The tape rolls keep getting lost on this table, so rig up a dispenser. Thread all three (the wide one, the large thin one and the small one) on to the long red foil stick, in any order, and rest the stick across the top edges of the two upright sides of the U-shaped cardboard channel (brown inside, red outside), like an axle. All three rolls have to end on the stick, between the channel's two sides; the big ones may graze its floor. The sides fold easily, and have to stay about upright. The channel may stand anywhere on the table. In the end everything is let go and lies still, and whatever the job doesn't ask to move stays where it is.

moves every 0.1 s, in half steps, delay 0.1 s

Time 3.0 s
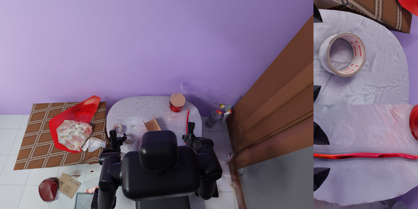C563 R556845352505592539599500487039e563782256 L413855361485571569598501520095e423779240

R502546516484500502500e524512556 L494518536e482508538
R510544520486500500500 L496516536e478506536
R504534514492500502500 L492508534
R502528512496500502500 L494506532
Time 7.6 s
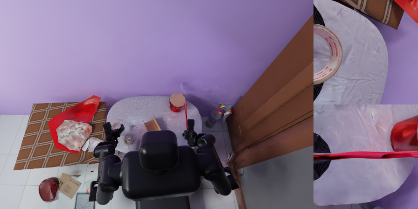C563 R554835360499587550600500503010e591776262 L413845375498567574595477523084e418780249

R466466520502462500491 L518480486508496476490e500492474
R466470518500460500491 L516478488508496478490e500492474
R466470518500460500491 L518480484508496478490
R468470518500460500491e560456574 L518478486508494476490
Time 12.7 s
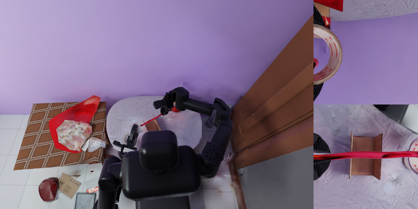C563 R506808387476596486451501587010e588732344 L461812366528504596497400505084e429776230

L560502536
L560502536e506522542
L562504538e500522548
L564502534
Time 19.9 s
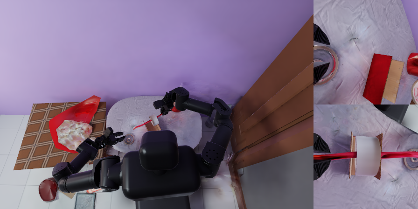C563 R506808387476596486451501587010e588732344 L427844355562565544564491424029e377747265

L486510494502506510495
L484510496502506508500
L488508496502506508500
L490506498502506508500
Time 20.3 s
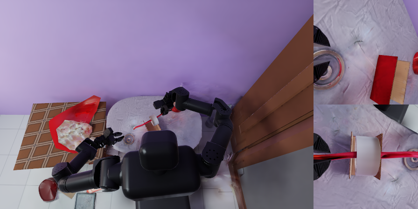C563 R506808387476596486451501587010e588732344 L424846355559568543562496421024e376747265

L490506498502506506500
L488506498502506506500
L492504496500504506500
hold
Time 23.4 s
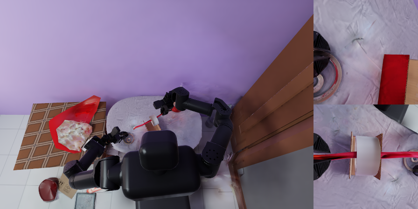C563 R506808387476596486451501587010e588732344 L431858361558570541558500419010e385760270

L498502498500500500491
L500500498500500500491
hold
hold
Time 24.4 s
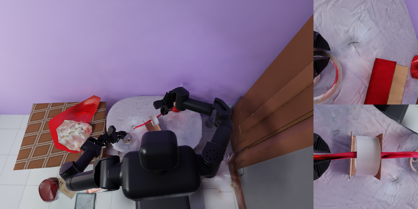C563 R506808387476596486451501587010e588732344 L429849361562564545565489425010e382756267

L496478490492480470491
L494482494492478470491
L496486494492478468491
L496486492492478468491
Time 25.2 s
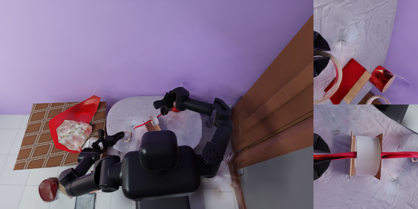C563 R506808387476596486451501587010e588732344 L427841358569539560571449451010e383757259

L494486494492478470491
L496484494494478468491
L498484494494478468491
L496486492492478470491
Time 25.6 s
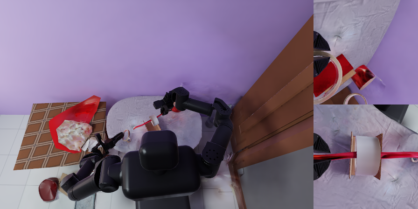C563 R506808387476596486451501587010e588732344 L426838357566527570564431466010e386760254

L500482494492478468491
L504480494492478468491
L514478494494478468491
L518474496494478468491
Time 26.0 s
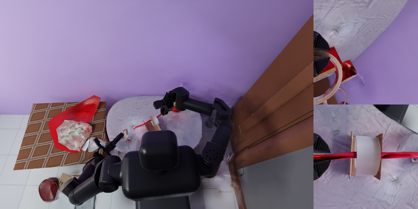C563 R506808387476596486451501587010e588732344 L426835355559517579550416481010e389760248

L526472496492478468491
L530468496492478470491
L534466496494478468491e534510456
L534468496494478468491e538512456
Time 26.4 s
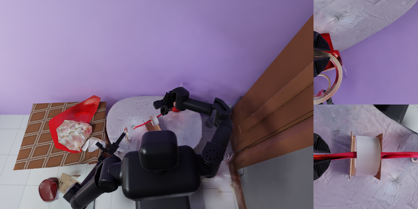C563 R506808387476596486451501587010e588732344 L432829354548510587532405493010e393761241

L530468498492476468491
L530466498494476468491
L532466496494478468491
L532468496492478468491
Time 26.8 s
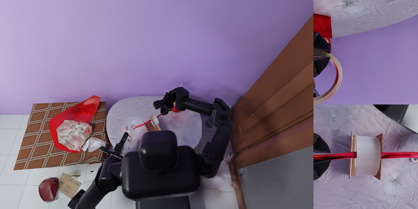C563 R506808387476596486451501587010e588732344 L438823353535506594509400503010e400763233

L518478500496486482491
L506490500500496496491
L496498502
hold
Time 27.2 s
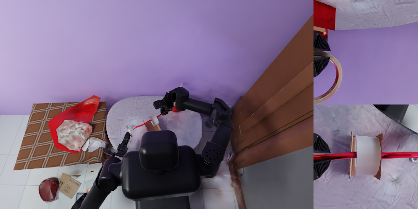C563 R506808387476596486451501587010e588732344 L442820353528505596498400506010e405765229

L498498502
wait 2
L524500516
L550504532
L562502536504500496491
L560502536
L562504536
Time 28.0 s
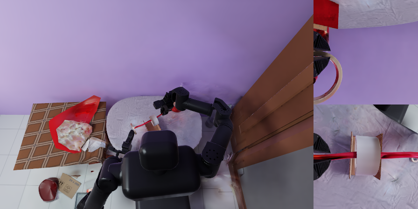C563 R506808387476596486451501587010e588732344 L451821358528504596498400505010e411770232

L560502534
L562504534
L564506536
L562504534
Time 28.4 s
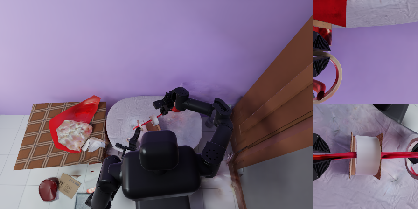C563 R506808387476596486451501587010e588732344 L463822365528504596498400505009e419776237

L552504530
L544504526
L538504522
L532504518
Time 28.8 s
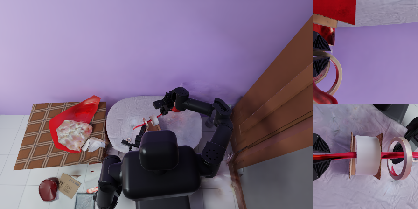C563 R506808387476596486451501587010e588732344 L473823370528504596498400504009e426781242

L520502512
L516502510
L516504508
L518504508
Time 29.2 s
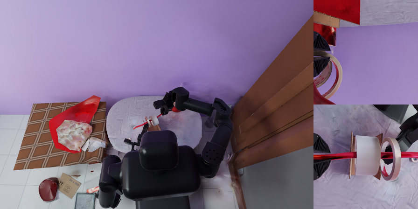C563 R506808387476596486451501587010e588732344 L476824373528503596497400504009e429782244

L514504508e492504520
L514502508e488504522
L516500508
L516500508
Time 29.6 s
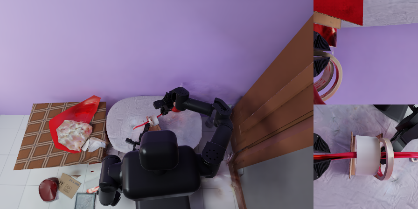C563 R506808387476596486451501587010e588732344 L479825374528504596498400505009e428783247

L508500506
L506498502
hold
hold
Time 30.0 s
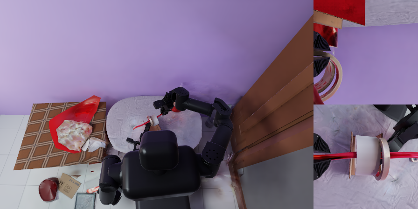C563 R506808387476596486451501587010e588732344 L480825375528504596497400505009e429783248

hold
L502500500500502500523
L502500500500502500523
L500500500500500500519
L500500500500500500508
hold
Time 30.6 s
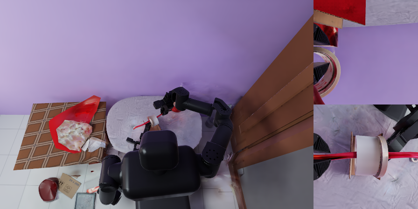C563 R506808387476596486451501587010e588732344 L480825375528504596498400504030e429783248

hold
hold
hold
L492498472
L484498444
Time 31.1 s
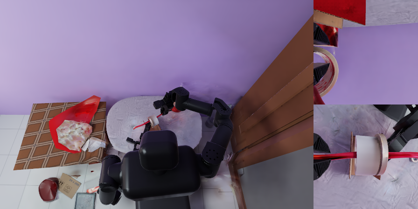C563 R506808387476596486451501587010e588732344 L480825374529503596498400504031e428783247

L482504436
L472510444498504514500
L462512448496508528500
L456518462494510534505
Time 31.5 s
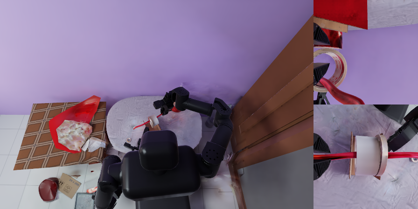C563 R506808387476596486451501587010e588732344 L476825363531506595504400505031e422779240

L464516474494512534505
L462516482496512536506
L464516482496512536500
L462518482494512536500
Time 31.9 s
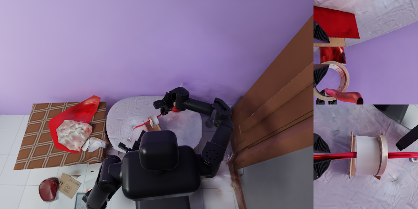C563 R506808387476596486451501587010e588732344 L468829357536518591531405507037e411773238

L464516482494512536500
L464516482496512536505
L466516482496512536505
L464518482494512536506
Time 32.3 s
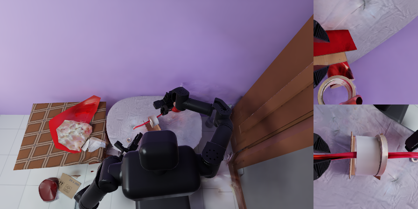C563 R506808387476596486451501587010e588732344 L461833354537531587555417506040e402768239

L464516482494512534500e468472498
L464516482494512534500e472474498
L464516482494512536500
L464514482496512536505
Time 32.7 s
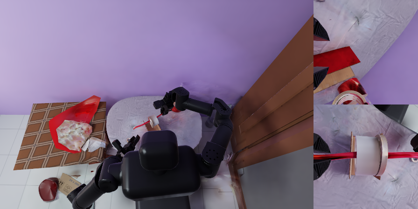C563 R506808387476596486451501587010e588732344 L454837350535545582575435504044e395762240

L466514482496512536505
L466518482494512536506
L466516482494514534500
L466516482496514534500
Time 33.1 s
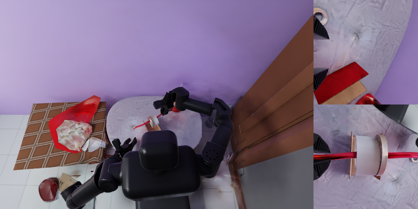C563 R506808387476596486451501587010e588732344 L446841347529557577590457498050e388757242

L466514484496512536500
L472514484496512532505
L476508488496510526505
L480508490496508522500
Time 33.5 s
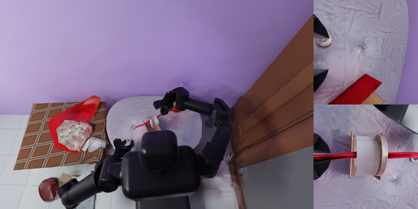C563 R506808387476596486451501587010e588732344 L439844343520565573598480491053e384752245

L492502496500506512500
L492504498500504510500
L488506496498504512500
L488504496498504512500
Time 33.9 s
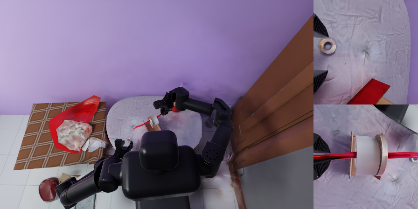C563 R506808387476596486451501587010e588732344 L436845342516568571599490487056e382751247

L490502496500504512500e500498496
L490504494500504512500e500500496
L488504494498504510500
L494502496498502506500
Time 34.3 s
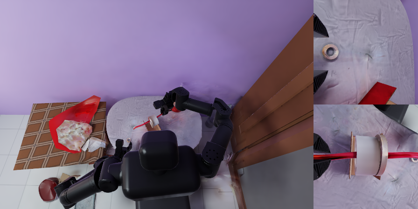C563 R506808387476596486451501587010e588732344 L434846341512570570599499484056e382750247

hold
hold
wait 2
L504518518
L506534532
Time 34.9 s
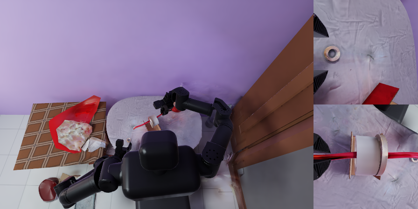C563 R506808387476596486451501587010e588732344 L434847341512571570599500483056e382751248

L504532532
L502524526
L502522522
L500520518
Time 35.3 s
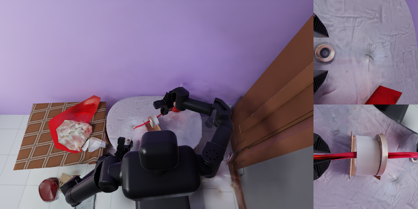C563 R506808387476596486451501587010e588732344 L435853347511571570599500484056e386758249

L500516514
L500510508
L502508508
L502508508
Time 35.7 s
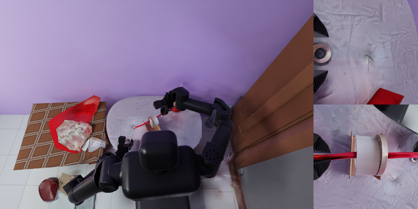C563 R506808387476596486451501587010e588732344 L435856349511571570599500484056e388761250

L502510510
L500512510
L500510508
L500506504
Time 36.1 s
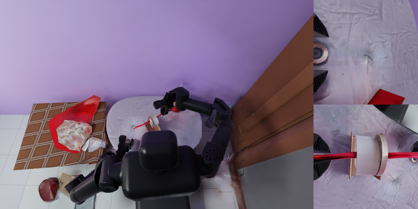C563 R506808387476596486451501587010e588732344 L436857351511571570599500484056e390763251

hold
hold
hold
L498502498500500500492
L498502498500500500492
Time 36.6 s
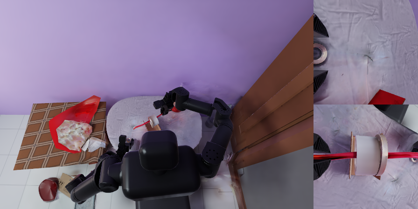C563 R506808387476596486451501587010e588732344 L436858352511571570599500484055e390763251

L500502498500500500460
L500502498500500500460
L500502498500500500460
L500502498500500500467
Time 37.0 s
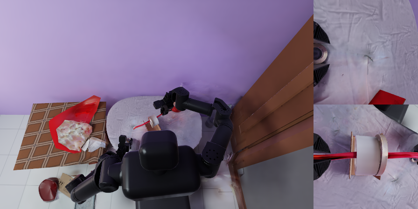C563 R506808387476596486451501587010e588732344 L435858352511570570599500484034e390763251

L500502498500500500467
L500500498500500500466
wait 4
L500460498502494486490
L500418500504490470490
L502420508508488464490
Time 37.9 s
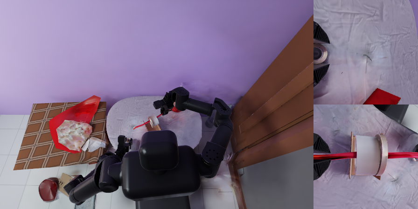C563 R506808387476596486451501587010e588732344 L436853350515569571599493487034e388761250

L504444508506488466490
L506462502504488466490
L504460508506486466490e506494472
L502466504506486466490e510498470
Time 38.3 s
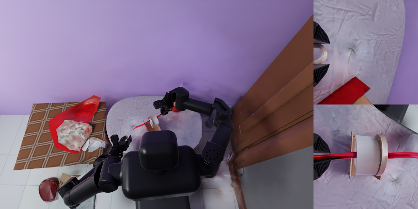C563 R506808387476596486451501587010e588732344 L437842352526561575594467494034e385755246

L504464506506486464490
L502466506506486466490
L502464506506486466490
L504464504506486466490
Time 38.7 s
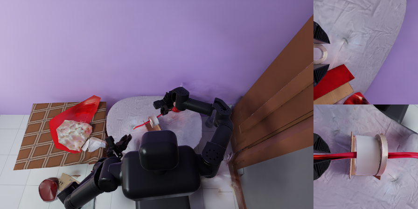C563 R506808387476596486451501587010e588732344 L439835352533551580583444501034e387755241

L504462506506486466490
L504464506506488464490
L502462508506488466490
L502464508506486466490
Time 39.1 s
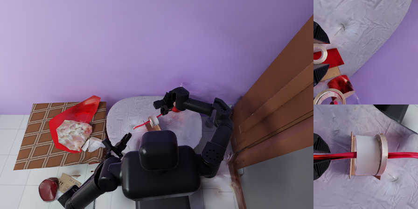C563 R506808387476596486451501587010e588732344 L441828353537538584565424506034e389755237

L504462506506486464490e526512474
L504464506506486466490e528512474
L502462506506486466490
L504462506506486466490
